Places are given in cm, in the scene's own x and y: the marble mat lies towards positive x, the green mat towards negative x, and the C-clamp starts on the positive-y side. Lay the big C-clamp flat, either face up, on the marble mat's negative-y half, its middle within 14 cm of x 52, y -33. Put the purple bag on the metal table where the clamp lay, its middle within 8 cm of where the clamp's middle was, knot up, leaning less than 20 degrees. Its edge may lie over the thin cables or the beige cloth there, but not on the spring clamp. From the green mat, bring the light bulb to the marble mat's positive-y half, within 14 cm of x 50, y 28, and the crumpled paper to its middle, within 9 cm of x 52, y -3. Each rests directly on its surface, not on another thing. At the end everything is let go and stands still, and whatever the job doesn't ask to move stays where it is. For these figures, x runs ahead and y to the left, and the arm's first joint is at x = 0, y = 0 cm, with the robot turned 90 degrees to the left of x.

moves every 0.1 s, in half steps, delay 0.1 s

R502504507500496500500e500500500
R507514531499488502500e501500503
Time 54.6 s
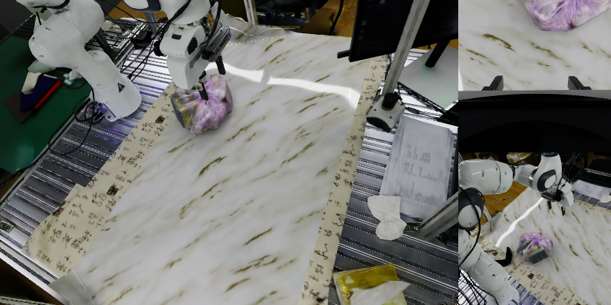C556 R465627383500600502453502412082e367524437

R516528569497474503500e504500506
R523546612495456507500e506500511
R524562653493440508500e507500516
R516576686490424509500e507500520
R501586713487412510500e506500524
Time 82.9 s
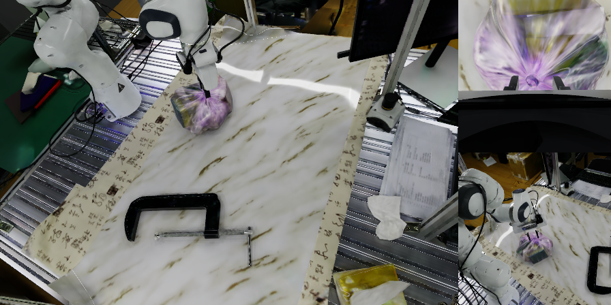C556 R446668420487599495540500408041e372525439

hold
R500496500
R500496500
R500496500
R500496500
R500496500
R500496500
R500496500
R500496500
R500496500
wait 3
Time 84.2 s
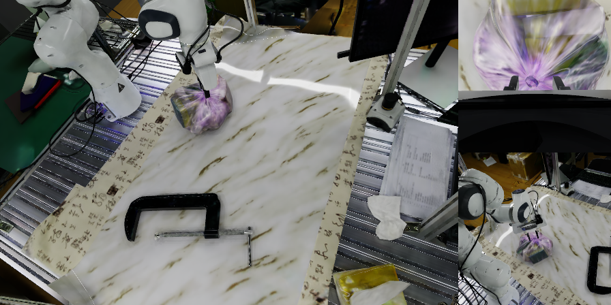C556 R446668420488599495540500408041e372525439

hold
R496500500
hold
R497500501499500502460
R497500501499500502460
R500500500499500502474
R500500500499502502490
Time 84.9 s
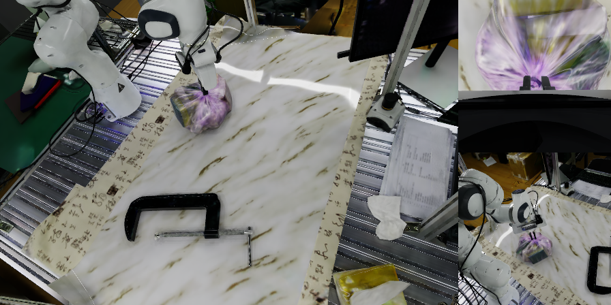C556 R446668420488599495540500408010e372525439

R500500500499502502492
R500500500499500502493
R500500500500500500494
R500500500500500500494
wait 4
R502492501
R502482501
R502464501
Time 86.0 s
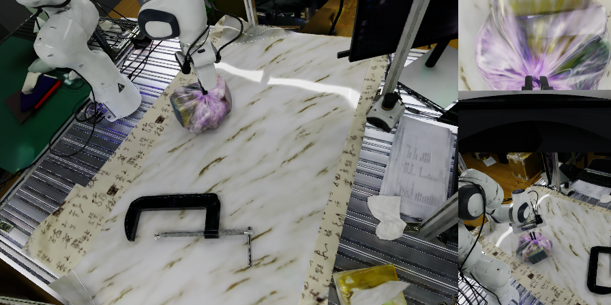C556 R446668420487599494539500408007e371524440

R504448501
R499434519501498498493
R494428538503496499493
R487444568503492499492
R480462591505490498492
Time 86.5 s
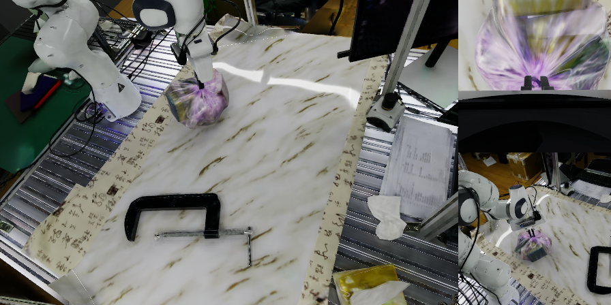C556 R445659421486599492540499408008e364523442

R473480608505488498492
R466490611507486498492
R464494610507484498492
R464492608507484498492
R465490607508484497492
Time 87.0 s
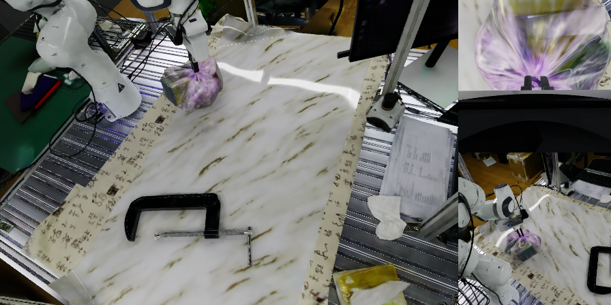C556 R440656437486599490549498413008e354523445

R467490607508484497492
R465490607508484497492
R465490607507484498492
R464492608507484498492
R464492608507484498492
